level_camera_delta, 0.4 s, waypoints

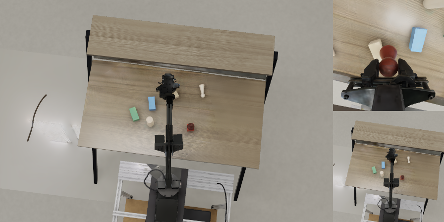R 5 1900 511, -1 100 0, -98 -1 -18, 31. Camera 2019, 0 98 22, 100 0 0

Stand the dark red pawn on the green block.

R390505445499498499489
